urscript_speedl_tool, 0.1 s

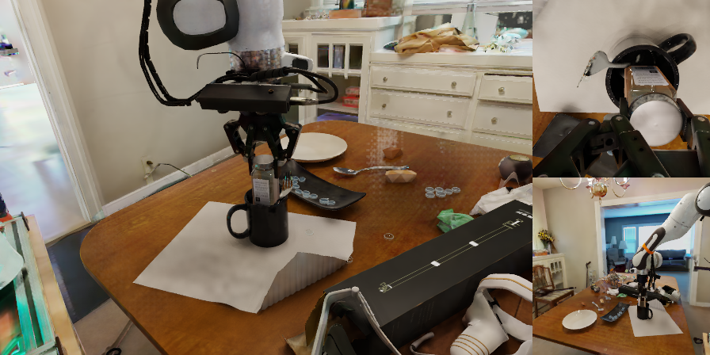R -20 276 565, -1 100 2, -95 -1 33, 44. Camera 420, -3 46 89, 100 6 0

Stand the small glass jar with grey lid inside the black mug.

speedl(in_tool([0.001, 0.002, 0.023, 0.00, 0.00, 0.00]), a=5)
rq_move(243)
